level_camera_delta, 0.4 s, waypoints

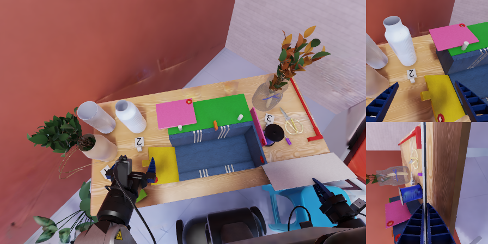R 515 809 35, -14 46 88, 6 89 -45, 5. L -201 648 106, 7 58 81, 100 -1 -8, 102. Camera 895, -5 93 37, 100 5 0

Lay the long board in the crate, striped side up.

R491402542508533537495
